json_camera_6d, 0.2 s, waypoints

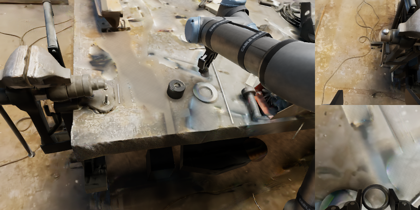R 201 -159 962, -15 58 80, 66 -55 52, 42. L -498 19 316, -29 13 95, 93 -18 31, 88. Camera 712, 15 -58 -80
{"right": {"position": [0.201, -0.159, 0.962], "rotation": [-0.740, -0.602, 0.302, 0.656, -0.546, 0.521], "gripper": 0.042}, "left": {"position": [-0.498, 0.019, 0.316], "rotation": [-0.210, -0.975, 0.066, 0.935, -0.181, 0.306], "gripper": 0.088}}

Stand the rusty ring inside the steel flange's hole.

{"right": {"position": [0.205, -0.094, 0.924], "rotation": [-0.739, -0.603, 0.300, 0.657, -0.547, 0.519], "gripper": 0.002}, "left": {"position": [-0.498, 0.019, 0.316], "rotation": [-0.210, -0.975, 0.066, 0.935, -0.181, 0.306], "gripper": 0.088}}
